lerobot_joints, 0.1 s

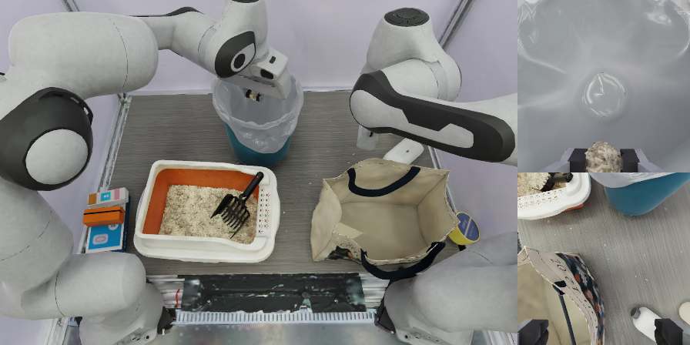R joints -34 -28 -1 -147 -1 118 -6, 356 -225 338, -2 -1 -100, 96 -27 -1, 77. L joints 56 12 -39 -112 9 123 32, 497 40 305, 1 -3 -100, -45 -89 2, 22. Camera -123 15 956, 50 2 -86, -1 -100 -3
{"right_j1.pos": -34.3, "right_j2.pos": -28.0, "right_j3.pos": -1.4, "right_j4.pos": -146.9, "right_j5.pos": -1.1, "right_j6.pos": 117.9, "right_j7.pos": -6.3, "right_grip.pos": 99, "left_j1.pos": 55.6, "left_j2.pos": 12.4, "left_j3.pos": -39.3, "left_j4.pos": -112.2, "left_j5.pos": 8.6, "left_j6.pos": 123.0, "left_j7.pos": 32.4, "left_grip.pos": 29}

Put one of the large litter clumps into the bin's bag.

{"right_j1.pos": -34.3, "right_j2.pos": -28.0, "right_j3.pos": -1.4, "right_j4.pos": -146.9, "right_j5.pos": -1.1, "right_j6.pos": 117.9, "right_j7.pos": -6.3, "right_grip.pos": 100, "left_j1.pos": 53.8, "left_j2.pos": 21.3, "left_j3.pos": -38.0, "left_j4.pos": -106.7, "left_j5.pos": 12.6, "left_j6.pos": 125.2, "left_j7.pos": 32.7, "left_grip.pos": 25}
